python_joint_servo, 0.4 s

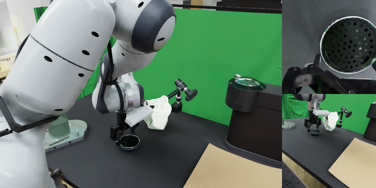R joints -26 37 40 -131 -53 150 -30, 472 165 24, 1 -2 -100, -100 7 -1, 83. Camera -87 -360 635, 71 55 -44, 62 -79 0
arm.servo_j([-0.459, 0.646, 0.700, -2.285, -0.919, 2.621, -0.530])
arm.gripper.move(0.083)

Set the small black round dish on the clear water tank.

arm.servo_j([-0.467, 0.650, 0.690, -2.298, -0.917, 2.649, -0.560])
